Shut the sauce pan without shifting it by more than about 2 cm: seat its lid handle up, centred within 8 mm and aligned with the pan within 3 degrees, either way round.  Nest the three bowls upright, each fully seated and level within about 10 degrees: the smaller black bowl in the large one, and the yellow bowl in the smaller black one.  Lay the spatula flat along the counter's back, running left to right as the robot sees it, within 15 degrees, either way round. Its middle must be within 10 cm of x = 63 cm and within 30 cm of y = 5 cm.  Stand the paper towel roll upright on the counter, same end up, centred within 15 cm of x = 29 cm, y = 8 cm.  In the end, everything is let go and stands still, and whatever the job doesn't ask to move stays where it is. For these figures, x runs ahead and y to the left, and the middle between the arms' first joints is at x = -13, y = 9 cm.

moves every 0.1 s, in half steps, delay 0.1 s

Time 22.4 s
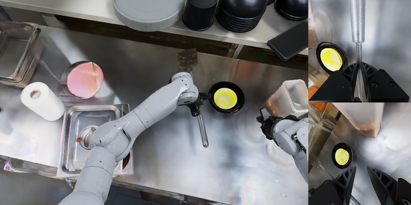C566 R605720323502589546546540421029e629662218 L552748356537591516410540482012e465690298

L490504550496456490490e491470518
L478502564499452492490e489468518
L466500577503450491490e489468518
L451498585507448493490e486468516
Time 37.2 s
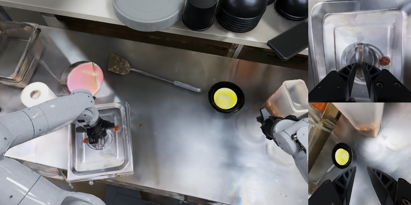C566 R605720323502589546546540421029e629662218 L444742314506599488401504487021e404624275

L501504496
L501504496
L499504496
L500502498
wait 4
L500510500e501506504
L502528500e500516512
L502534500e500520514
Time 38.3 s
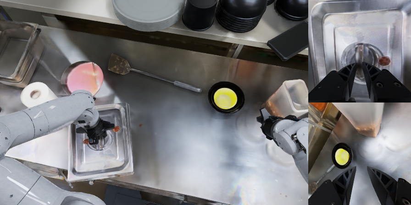C566 R605720323502589546546540421029e629662218 L445746314506599488401504487021e404626276

L502520498e499512508
L500506498
hold
hold
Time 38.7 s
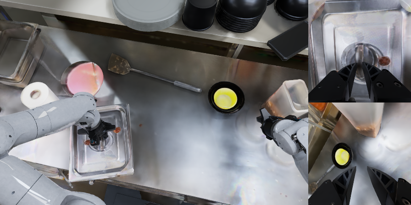C566 R605720323502589546546540421029e629662218 L445747314506599487401504487021e404627277

hold
L500500500502500500516
L500500500500500500516
L500498502500500500514
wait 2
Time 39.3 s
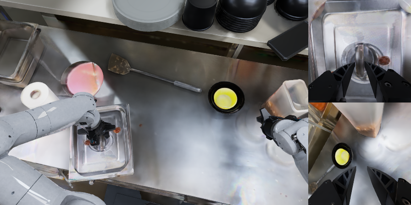C566 R605720323502589546546540421029e629662218 L445747314506599487401504487035e404627276

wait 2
L500480500
L500460500
L499442504502500500507
L495434505502500500507
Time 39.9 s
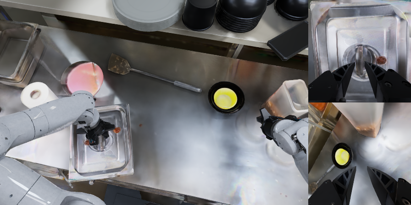C566 R605720323502589546546540421029e629662218 L444741313505599487401504487038e403624274

L488430504502500500511
L483430505504500499508
L474430504504498499512
L468430503502498500508
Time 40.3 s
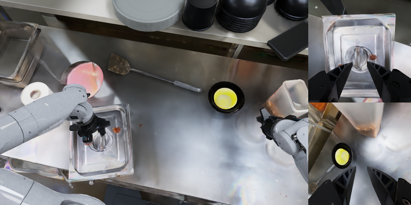C566 R605720323502589546546540421029e629662218 L441728312505599487401504487051e402619266

L481456505502500500505
L493482507
hold
hold
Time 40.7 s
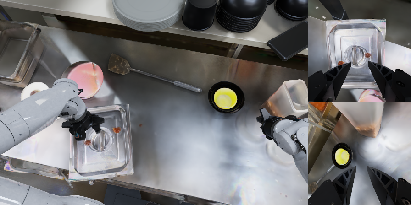C566 R605720323502589546546540421029e629662218 L438723313505599487401504487056e402616262

hold
L483498529509496503500e493506497
L436492602528484508500e483524495
L369478678549466514500e468546493
L313464705560454519500e462562492
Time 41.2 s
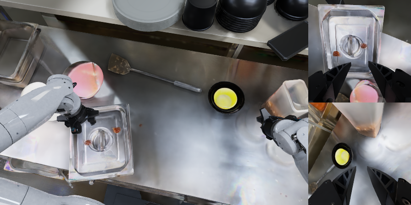C566 R605720323502589546546540421029e629662218 L424721332499600506403500476056e399620261

L282456678558450523500e464566490
L294460625548454521500e470560491
L359474566528468512500e481542493
L441490524511486502500e491520497
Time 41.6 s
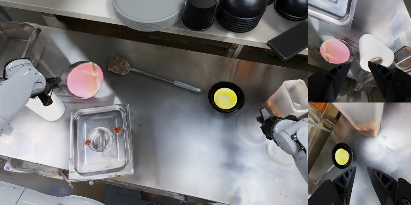C566 R605720323502589546546540421029e629662218 L385713359478591535414499448056e394630260

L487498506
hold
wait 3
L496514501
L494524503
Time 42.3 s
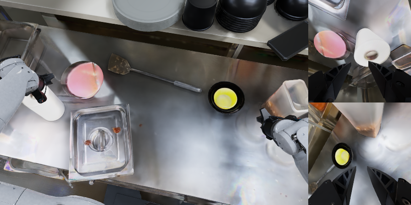C566 R605720323502589546546540421029e629662218 L383713360478591536415500447056e393632260

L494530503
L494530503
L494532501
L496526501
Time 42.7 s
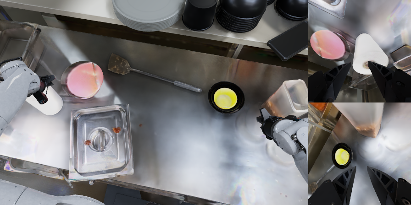C566 R605720323502589546546540421029e629662218 L382718361478591536415500447056e393634262

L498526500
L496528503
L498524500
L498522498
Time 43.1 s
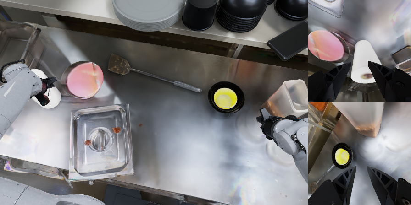C566 R605720323502589546546540421029e629662218 L382723362478591536415500447056e393636263

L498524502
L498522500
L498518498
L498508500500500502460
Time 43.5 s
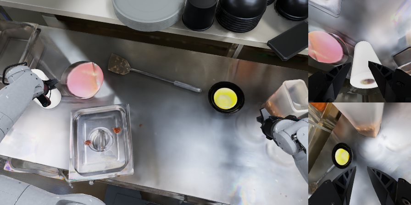C566 R605720323502589546546540421029e629662218 L382727362478591536415500447056e393636264

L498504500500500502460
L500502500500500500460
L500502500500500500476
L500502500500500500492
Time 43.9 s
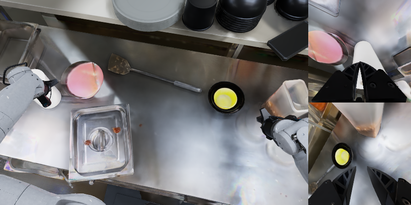C566 R605720323502589546546540421029e629662218 L381727362478591536415500447000e393637264

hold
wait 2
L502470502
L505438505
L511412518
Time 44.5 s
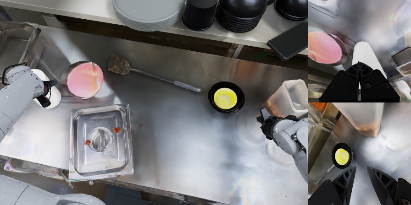C566 R605720323502589546546540421029e629662218 L382723361477591535415499447000e394635264

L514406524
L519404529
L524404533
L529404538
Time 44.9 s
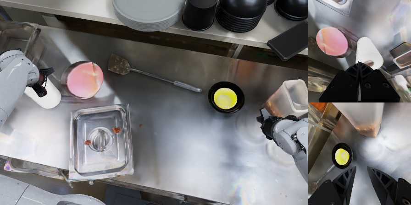C566 R605720323502589546546540421029e629662218 L386705366478591536415501447000e397628265

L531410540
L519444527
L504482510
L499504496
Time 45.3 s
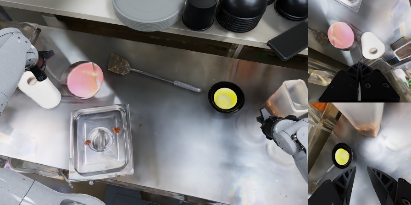C566 R605720323502589546546540421029e629662218 L389693372478590537415500447000e402621269

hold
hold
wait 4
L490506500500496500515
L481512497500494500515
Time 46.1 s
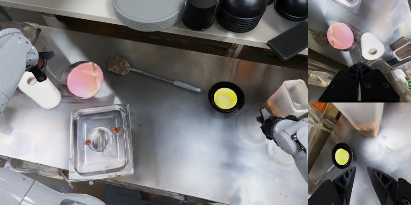C566 R605720323502589546546540421029e629662218 L389694371477591536415500447003e402622269

L475520494500492500511
L472522492500492500500
L472522492500494500500
L475520494500494500500
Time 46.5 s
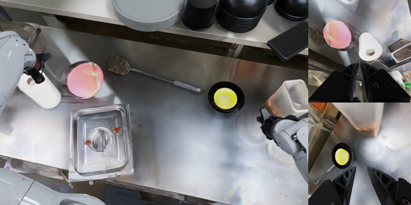C566 R605720323502589546546540421029e629662218 L384697370476591535418500443014e401623269

L477518494500494500516
L475520494498494500516
L473522494498492500509
L475522494500492500500
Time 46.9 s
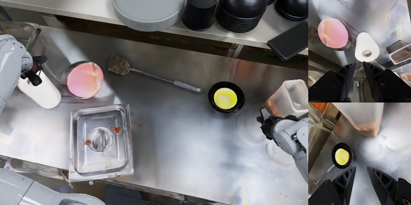C566 R605720323502589546546540421029e629662218 L379701369474591533421500439029e400625269

L477522494500492500500
L477520494500494500500
L475518494500494500516
L473520494500494500516
